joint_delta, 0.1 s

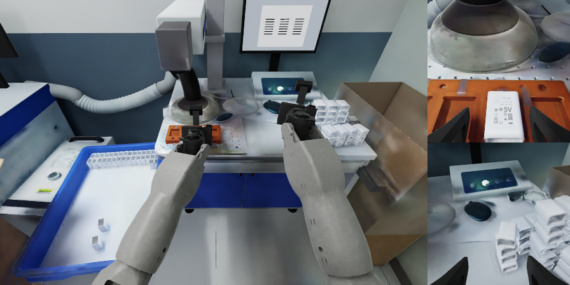R joints -28 -5 12 98 -26 -48 -42, 774 -212 431, 91 -29 -29, -30 -95 0, 55. L joints 30 11 -23 -86 33 40 -29, 812 120 319, 92 0 -39, 0 -100 0, 58. Torso joints -520. Base. Camera 155 61 800, 77 0 -64, 0 -100 0

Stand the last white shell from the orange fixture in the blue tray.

R500500500500500500500501 L501500498502500497506466 B500500500
